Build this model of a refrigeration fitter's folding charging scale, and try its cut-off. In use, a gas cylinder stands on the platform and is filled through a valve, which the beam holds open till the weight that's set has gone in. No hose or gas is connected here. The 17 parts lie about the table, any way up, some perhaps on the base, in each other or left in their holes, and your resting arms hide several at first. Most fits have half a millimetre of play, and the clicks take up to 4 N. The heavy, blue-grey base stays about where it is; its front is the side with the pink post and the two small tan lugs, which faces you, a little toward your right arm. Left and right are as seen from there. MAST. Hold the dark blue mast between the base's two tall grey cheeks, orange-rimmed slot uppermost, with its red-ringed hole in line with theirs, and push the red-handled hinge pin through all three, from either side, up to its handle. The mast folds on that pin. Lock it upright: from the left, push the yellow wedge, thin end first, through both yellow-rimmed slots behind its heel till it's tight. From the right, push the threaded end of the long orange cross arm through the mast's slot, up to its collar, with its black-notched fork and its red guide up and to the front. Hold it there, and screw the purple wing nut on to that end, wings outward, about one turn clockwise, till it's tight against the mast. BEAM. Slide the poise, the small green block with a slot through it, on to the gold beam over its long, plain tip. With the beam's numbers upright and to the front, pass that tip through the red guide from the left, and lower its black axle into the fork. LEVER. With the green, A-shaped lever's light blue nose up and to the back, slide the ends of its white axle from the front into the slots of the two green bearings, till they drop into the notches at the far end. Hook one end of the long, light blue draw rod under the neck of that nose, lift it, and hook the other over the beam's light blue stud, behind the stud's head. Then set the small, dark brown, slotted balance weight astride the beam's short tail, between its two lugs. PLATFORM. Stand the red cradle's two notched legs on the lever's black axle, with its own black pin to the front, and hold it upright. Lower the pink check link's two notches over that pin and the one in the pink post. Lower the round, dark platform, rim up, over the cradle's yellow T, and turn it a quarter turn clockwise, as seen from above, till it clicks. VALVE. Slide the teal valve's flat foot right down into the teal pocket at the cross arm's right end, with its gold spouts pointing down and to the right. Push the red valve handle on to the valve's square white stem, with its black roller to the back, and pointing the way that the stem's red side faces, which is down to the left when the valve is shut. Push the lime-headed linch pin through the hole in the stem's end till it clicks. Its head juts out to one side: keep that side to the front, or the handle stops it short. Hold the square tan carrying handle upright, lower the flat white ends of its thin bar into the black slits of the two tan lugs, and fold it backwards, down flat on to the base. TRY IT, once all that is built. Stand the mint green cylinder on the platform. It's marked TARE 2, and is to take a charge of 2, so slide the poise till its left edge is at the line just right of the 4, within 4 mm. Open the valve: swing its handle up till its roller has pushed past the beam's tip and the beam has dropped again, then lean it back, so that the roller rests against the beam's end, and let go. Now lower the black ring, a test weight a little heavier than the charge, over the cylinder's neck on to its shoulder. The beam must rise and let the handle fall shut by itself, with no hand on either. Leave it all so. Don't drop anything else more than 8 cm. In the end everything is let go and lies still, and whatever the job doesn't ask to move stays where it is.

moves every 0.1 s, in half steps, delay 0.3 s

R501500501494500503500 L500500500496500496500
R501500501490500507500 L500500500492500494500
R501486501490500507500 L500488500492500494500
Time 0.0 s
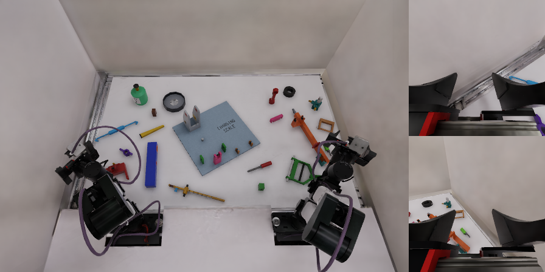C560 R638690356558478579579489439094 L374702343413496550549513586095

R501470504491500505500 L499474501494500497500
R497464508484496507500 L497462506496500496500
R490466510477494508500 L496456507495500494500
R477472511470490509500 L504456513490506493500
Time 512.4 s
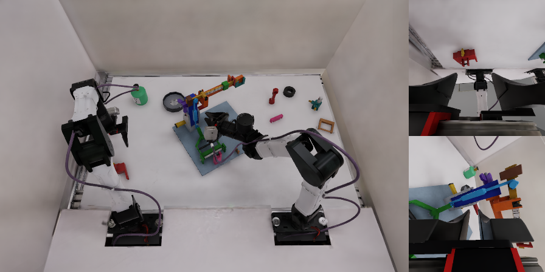C560 R503698387411512544513413548020 L414711357514595473597492524093

L478522468480490508500
L488518467481492507500
L494514464481494504500
L498514463483496502500
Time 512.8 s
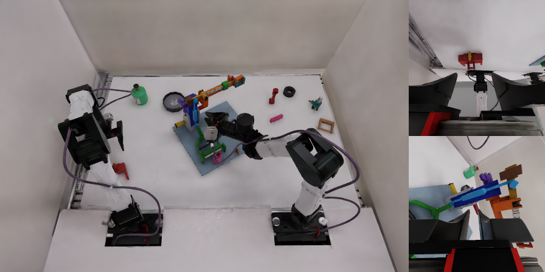C560 R503698387411512544513413548020 L408718356515594469594496533093

L498516460482496501500
L500516462482496501500
L500516462482496501500
L500512465483498502500
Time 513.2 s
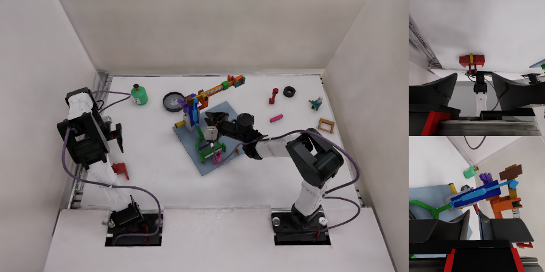C560 R503698387411512544513413548020 L407720354515593468594497535093

L500508467484498504500
L499502470486498502500
L499498473486498502500
L499498473486498502500
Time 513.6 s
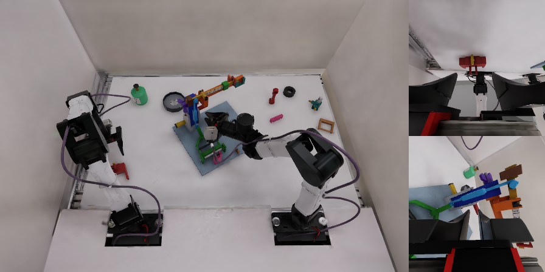C560 R503698387411512544513413548020 L407722353517592466593497536093

L499496473486500502500
L499496473484500504500
L501496475486500502500
L503496477487498501500
L505494482492500500500
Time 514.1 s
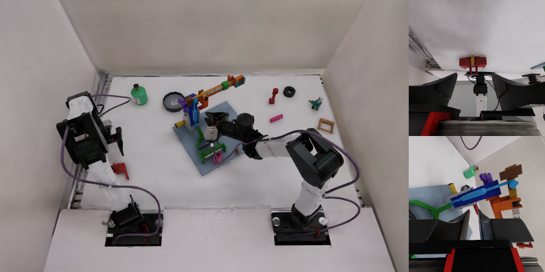C560 R503698387411512544513413548020 L407723352516592465593497536093

L503494489
L503496494
L501496499
hold
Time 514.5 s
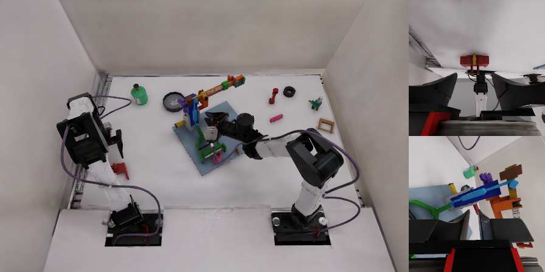C560 R503698387411512544513413548020 L407723350515591461593500537093

hold
hold
L499514501506500503500
L499528501508502506500
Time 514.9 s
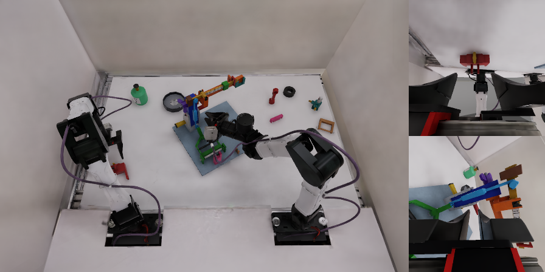C560 R503698387411512544513413548020 L407723349515590460593500536093

L500540497507502504500
L497540503511502506500
L494528511513500507500
L493526513513500507500
L494522514513500507500
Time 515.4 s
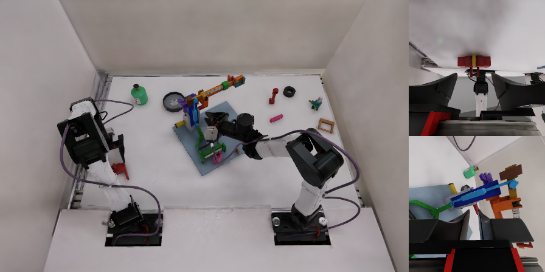C560 R503698387411512544513413548020 L409727345517589457593500536093

L494520511511500506500
L494518511510500505500
L494516511511500506500
L494516511511500506500
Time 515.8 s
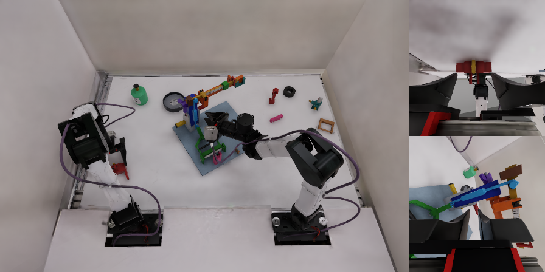C560 R503698387411512544513413548020 L409731344517589457593500536093

L497516508510500505500
L495512510508500503500
L494508511510500505500
L493506513510500505500
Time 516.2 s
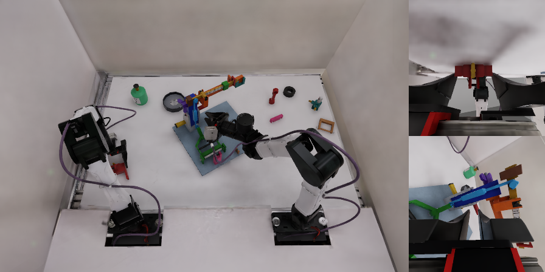C560 R503698387411512544513413548020 L410733343517588456593500536093

L494506514510500505500
L492502515510500505500
L492502515510500505500
L492502515510500505500
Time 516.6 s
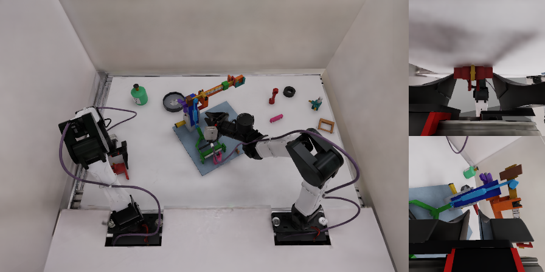C560 R503698387411512544513413548020 L410734342517588456593500536093

L494502514508500503500
L494498511507500504500
L496496507
L497496506
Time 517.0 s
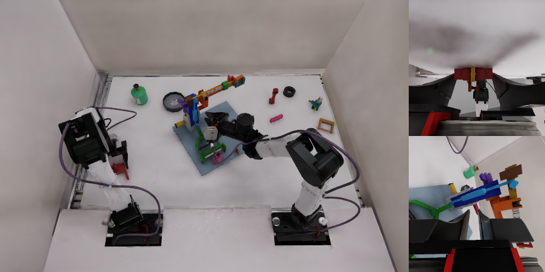C560 R503698387411512544513413548020 L410734343516589458593500536093

hold
hold
hold
L500500500499500499460
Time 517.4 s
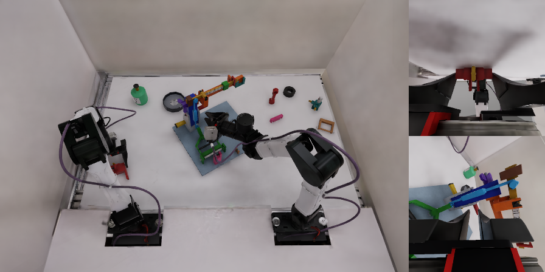C560 R503698387411512544513413548020 L409734344515591460593501536093

L501500499499500499460
L501500499499502499460
L501500499499500499460
L501500499499500499460
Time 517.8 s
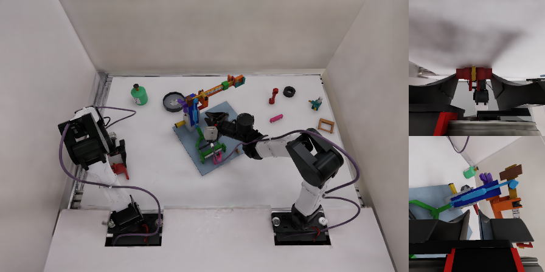C560 R503698387411512544513413548020 L409734344515591460593501536084

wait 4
L501468499499498501490
L500438497498496504490
L500424514508492517490
L499418531519488532490
L503418541529486539490
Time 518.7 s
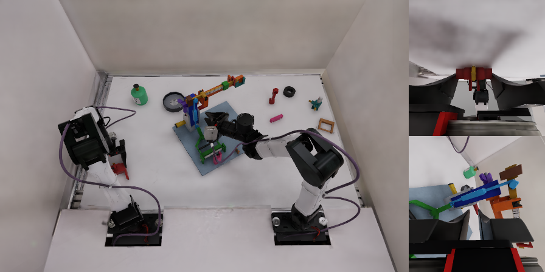C560 R503698387411512544513413548020 L409733344515591460593501537084

L509422547531484542490
L513428548534482542490
L510432548537480542490
L507436551543478542490
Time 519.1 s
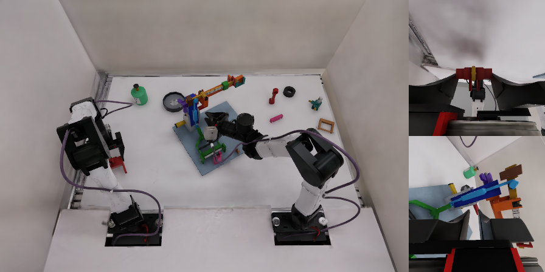C560 R503698387411512544513413548020 L409723348505595469590509542084

L504440557545478542490
L502446561550476541490
L501454562550476541490
L500466564551476540490
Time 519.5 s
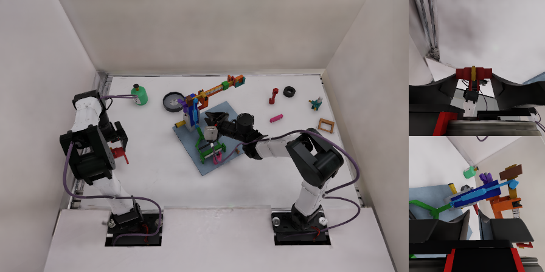C560 R503698387411512544513413548020 L412712354489598485584517551084

L497474566551476540490
L495484571551476540490
L492488576553474541490
L493496580554474543490
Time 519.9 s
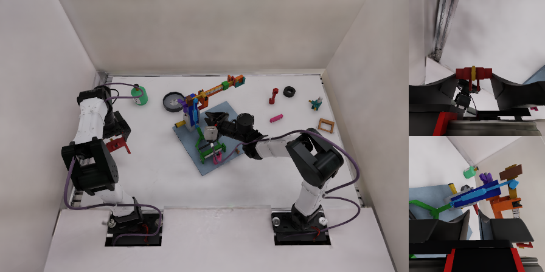C560 R503698387411512544513413548020 L414705360473596503576519562084

L495498582558472544490
L498502582561472544490
L499502581565472543490
L501502576565474540490
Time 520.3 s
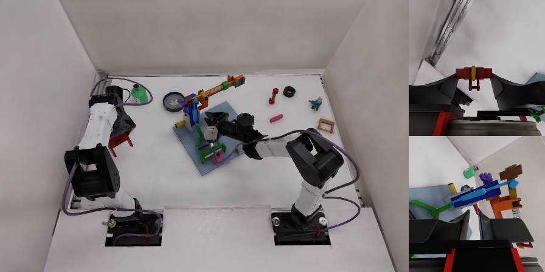C560 R503698387411512544513413548020 L416706367455588517566520572084

L502500572565474537490
L504494565563476534490
L507488560561478530490
L507486551557482526490
